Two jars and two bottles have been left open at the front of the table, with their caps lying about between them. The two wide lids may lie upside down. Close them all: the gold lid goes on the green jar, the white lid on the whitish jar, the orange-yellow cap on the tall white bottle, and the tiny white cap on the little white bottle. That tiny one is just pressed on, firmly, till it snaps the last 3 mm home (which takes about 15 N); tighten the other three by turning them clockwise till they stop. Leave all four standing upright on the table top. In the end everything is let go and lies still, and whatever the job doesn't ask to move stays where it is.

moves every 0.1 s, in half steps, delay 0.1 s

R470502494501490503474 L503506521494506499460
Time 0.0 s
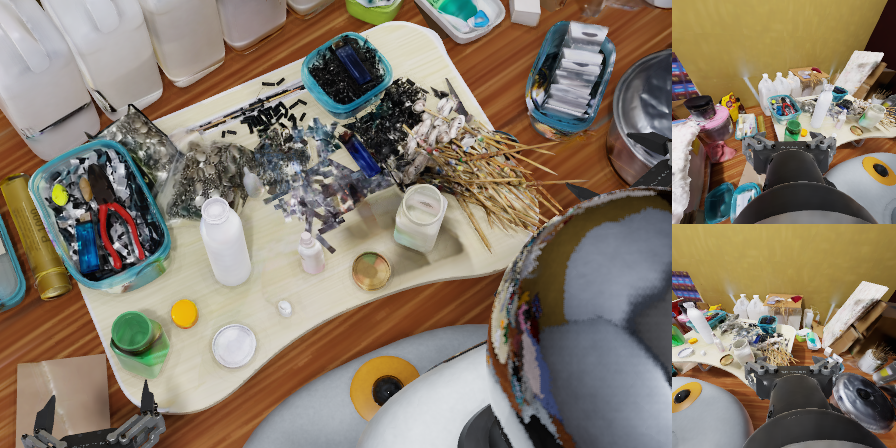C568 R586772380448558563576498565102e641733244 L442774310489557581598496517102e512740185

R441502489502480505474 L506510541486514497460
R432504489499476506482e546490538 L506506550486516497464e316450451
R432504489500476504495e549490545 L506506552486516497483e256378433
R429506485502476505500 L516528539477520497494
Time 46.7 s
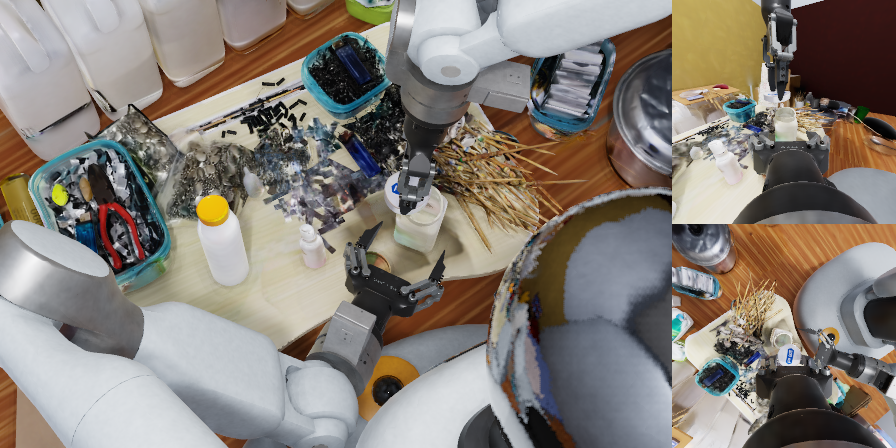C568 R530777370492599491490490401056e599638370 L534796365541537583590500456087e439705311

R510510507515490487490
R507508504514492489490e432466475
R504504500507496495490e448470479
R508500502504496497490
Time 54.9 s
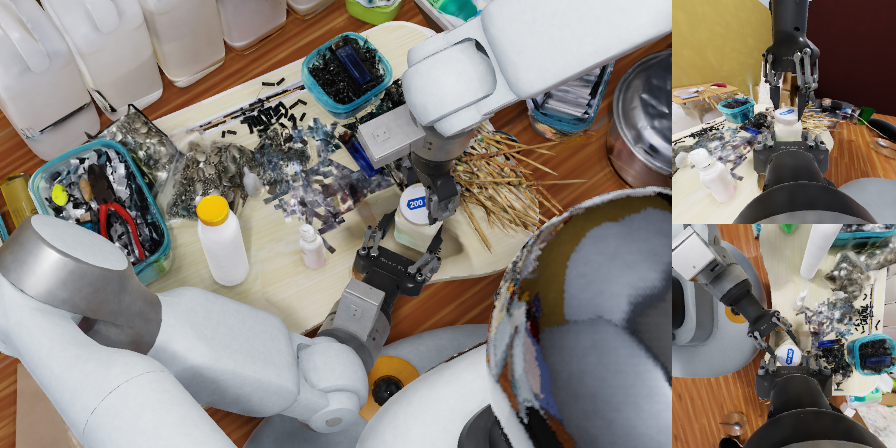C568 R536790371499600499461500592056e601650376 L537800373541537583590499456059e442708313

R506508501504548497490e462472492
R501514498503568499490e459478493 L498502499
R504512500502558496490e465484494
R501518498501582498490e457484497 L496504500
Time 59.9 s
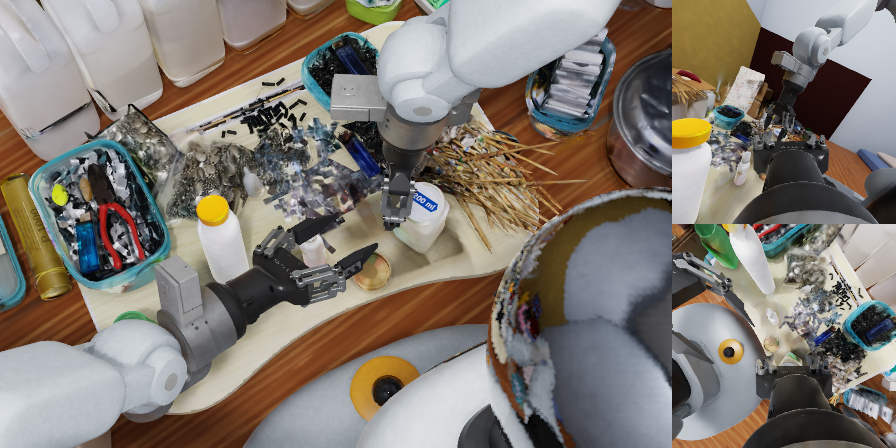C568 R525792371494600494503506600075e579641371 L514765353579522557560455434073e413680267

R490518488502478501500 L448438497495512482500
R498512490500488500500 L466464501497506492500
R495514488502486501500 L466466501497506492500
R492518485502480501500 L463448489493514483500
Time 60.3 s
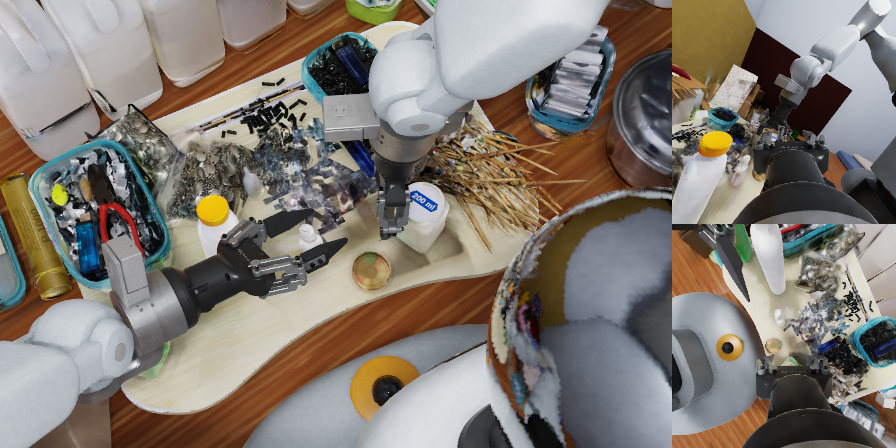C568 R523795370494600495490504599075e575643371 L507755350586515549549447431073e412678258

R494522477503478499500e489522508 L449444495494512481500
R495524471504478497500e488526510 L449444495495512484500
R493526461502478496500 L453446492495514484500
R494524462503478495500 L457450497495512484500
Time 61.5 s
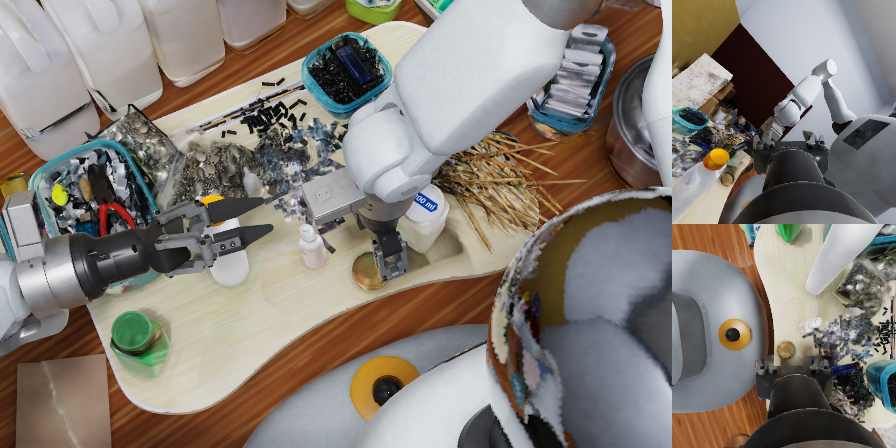C568 R521804358500600500460500592075e566651373 L491734345596496529518430431073e412677256

R500506491501496498500e504512506 L489488499
R496506489500496500500 L488488501499502497500
R498506490 L491486500500504496500
R499504493500496500500 L493490501e498512495
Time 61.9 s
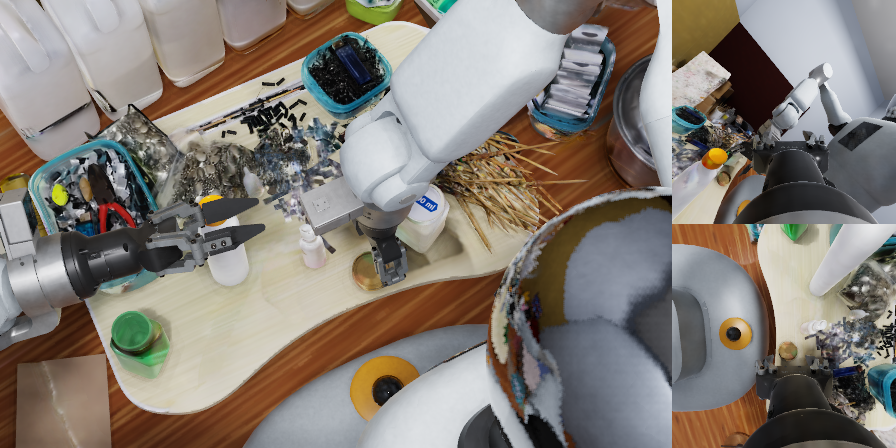C568 R521805357500600500458500591075e566652373 L490732344596494527515429431073e412677255

R500502496 L495496502e498512490
L495498502
hold
hold
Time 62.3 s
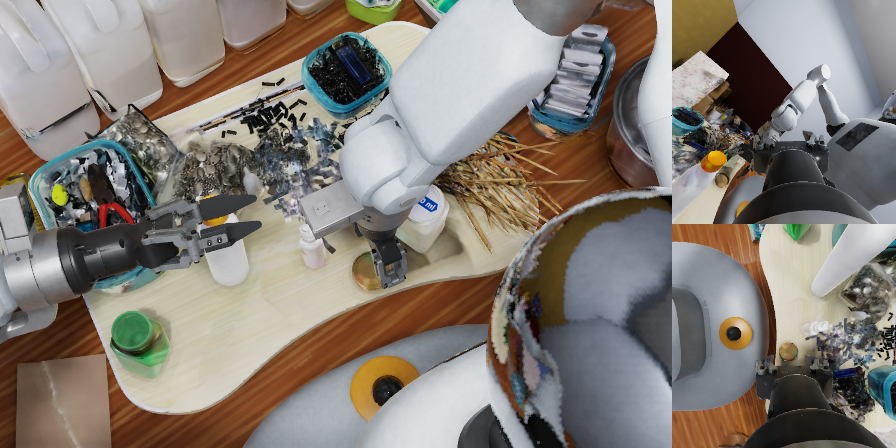C568 R521805357500600500457500590075e565654374 L489731345596493527514429431073e412678255

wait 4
R499516497
R499532497
R497534501
R498530504
R496522503e505528512
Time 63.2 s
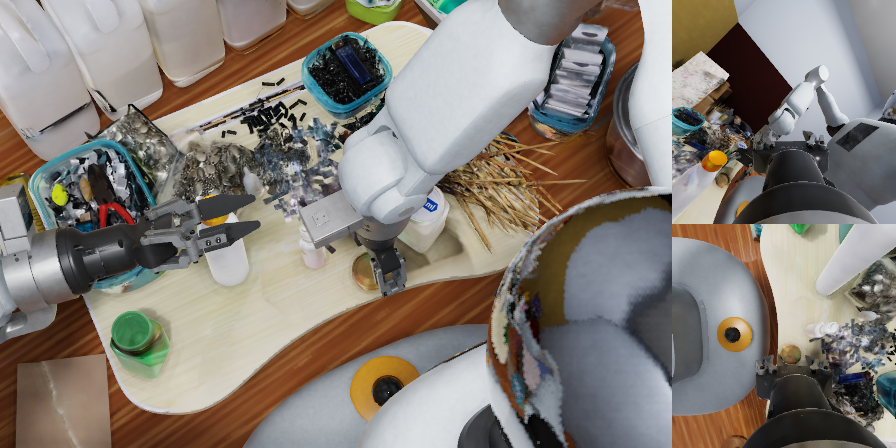C568 R521811356501600500457501590075e563658374 L489731345596493527514429431073e412679255

R498516504e508526511
R496508503500502500460 Le500510491
R496502504502500501460 Le500510491
R496498504502500501460
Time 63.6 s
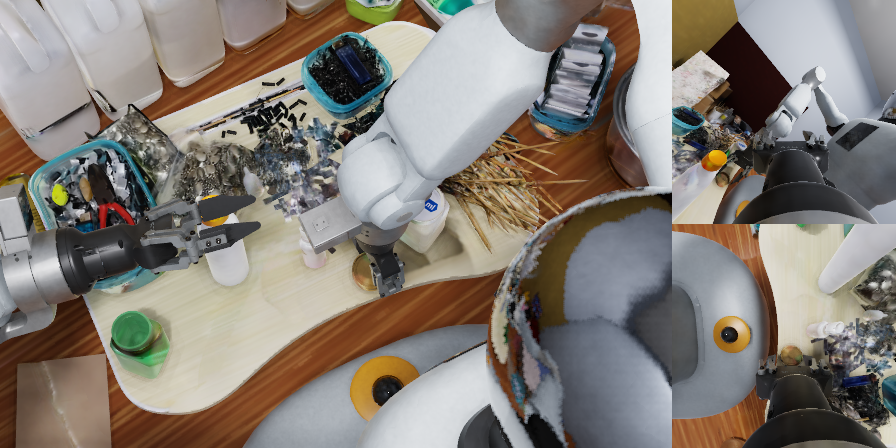C568 R521814356501600500457501590051e564661376 L489731345596493527514429431073e412679254

R496498503500500500460
R496498503500500500460
R496498504502500501460
R496470503501500503490
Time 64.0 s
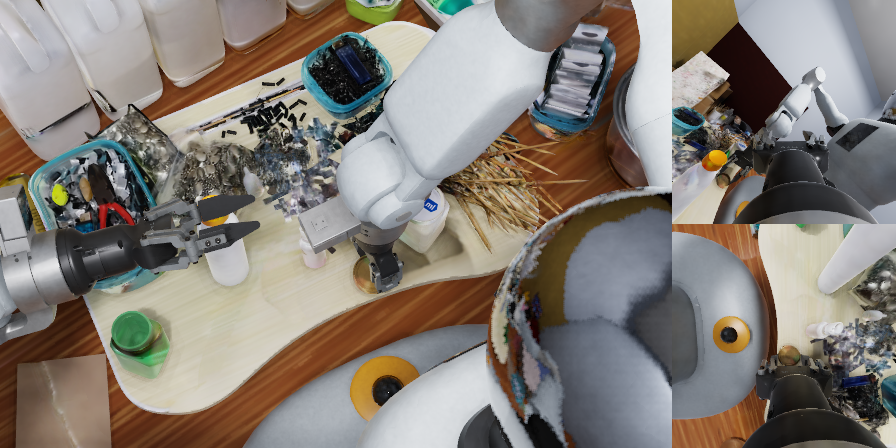C568 R521813356501600500457500590051e564659375 L489731345596493527514429431073e412679254

R498440499
R496448503
R491458500502496514490 L514526507
R491456496501492525490 L530550515
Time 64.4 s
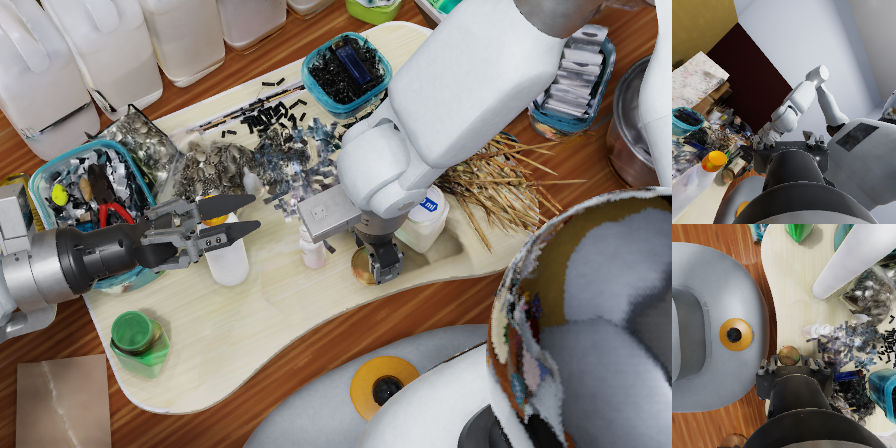C568 R519804356496600501455497589051e569653375 L490733345596493527515430431073e412680256

R497458496499494524490 L536552513
R495452497500492527490 L519526507
R491442496501490534490 L504508502
R492436494500490536490
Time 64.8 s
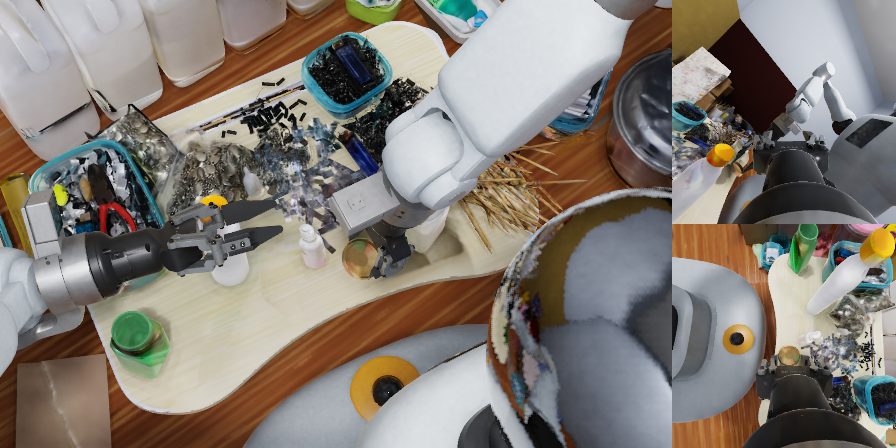C568 R516794355474596500450487586051e584647375 L494740347596494527515429431073e412683261

R495438493500490536490
R494440495500490536490e610498494
R494442495501492534490e611508492
R491444496500492536490
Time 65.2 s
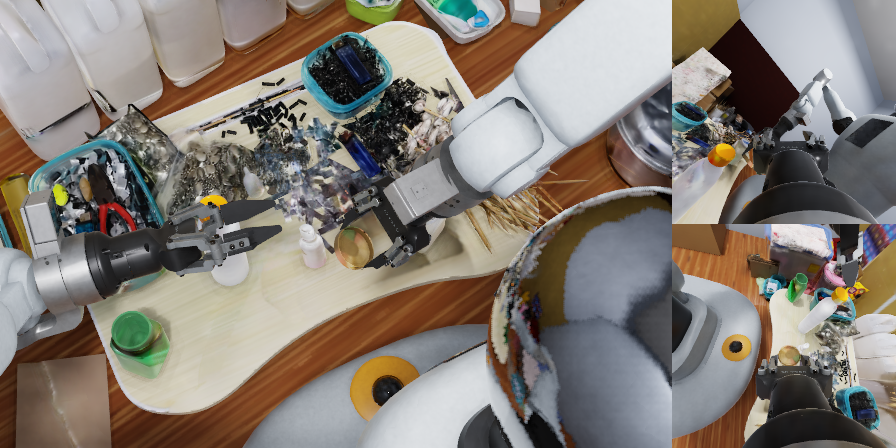C568 R513781354449586497448472581051e604645373 L494740347596493527515429431073e412683261

R492446494499490538490
R495448497498492535490
R495448497498492535490
R491448500500490536490
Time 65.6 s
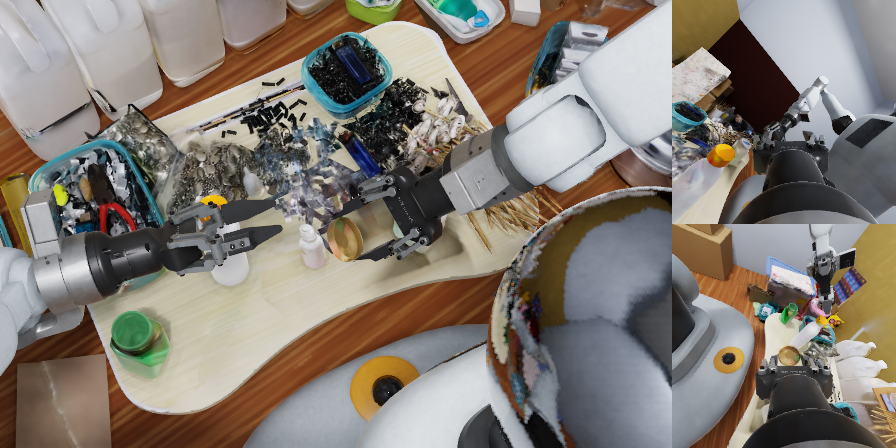C568 R509768351426567490451456575051e623650370 L494740347596493527514429431073e412683261

R493450501500492536490e576540482
R492450503500492536490e573546483
R491448500500492536490
R490448502500492536490
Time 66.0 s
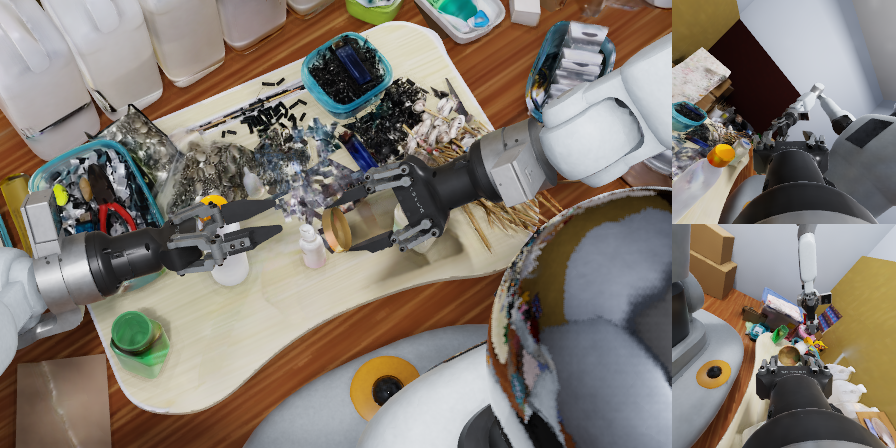C568 R507758350413547485457445572051e633656368 L494740347596493527514429431073e412683261

R488448501500492536490
R489454504499492533490
R492462503500492527490e527546495
R496472504501494521490e525542495
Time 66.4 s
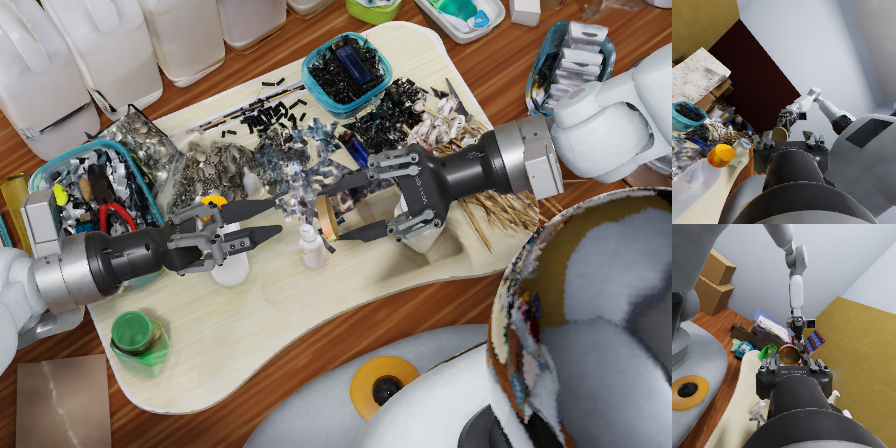C568 R505747349406526478466435568051e639663367 L494740347596493527514429431073e412683261

R497484505498498513490
R496488503499500511490
R496484500501498512490
R497484501499498511490
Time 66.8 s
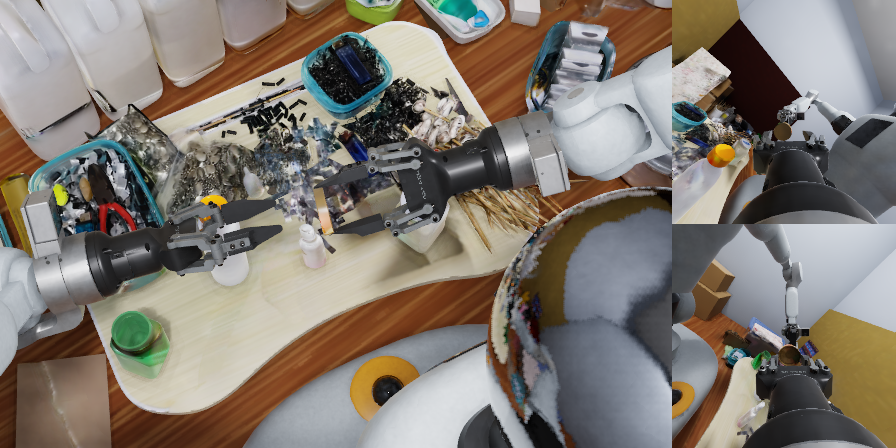C568 R504743349404517476471432568051e641668366 L494740347596493527514429431073e412683261

R498486504500498509490e511522496
R499490502501498507490e512522495
R498490504500498509490
R497488501500498509490
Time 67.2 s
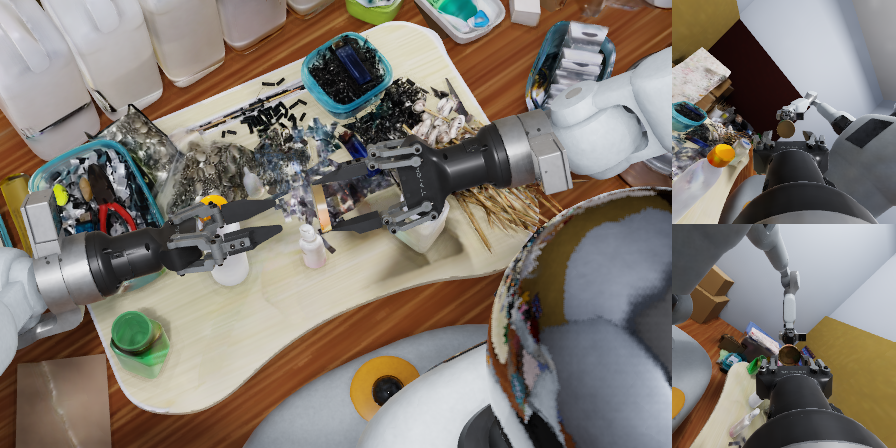C568 R503740349404510474474430567051e642671366 L494740347596493527514429431073e412683261

R499492502501498507490
R500494500
hold
hold
